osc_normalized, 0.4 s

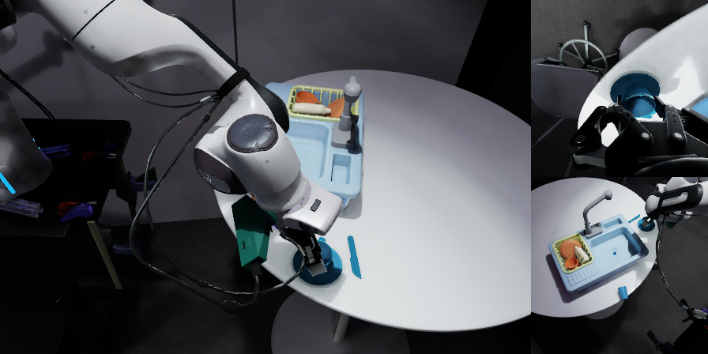R 695 -273 34, 34 6 -94, -16 99 1, 60. Camera 589 -720 686, 1 72 -70, 100 -2 0

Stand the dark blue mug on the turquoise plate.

[-0.004, -0.002, 0.005, 0.000, 0.000, 0.000, 0.42]
